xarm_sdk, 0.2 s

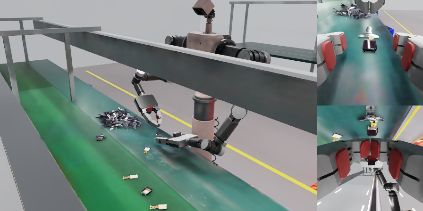R 317 -73 83, -2 85 -53, -100 -2 2, 10. L 308 24 37, 5 -95 -32, -100 -4 -2, 106. Base. Camera 1095 1452 855, -43 -84 -34, -89 46 0
right.set_servo_cartesian([317.4, -73.2, 82.8, 178.0, 58.2, -90.8])
right.set_gripper_position(78)
left.set_servo_cartesian([308.3, 24.2, 36.6, -177.1, -71.3, -90.2])
left.set_gripper_position(850)
base.move(0.0, 0.0, 0.0)

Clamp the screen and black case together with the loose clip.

right.set_gripper_position(76)
left.set_servo_cartesian([310.5, 19.6, 39.9, -175.9, -71.1, -91.4])
left.set_gripper_position(847)
base.move(0.1, -0.1, 0.0)
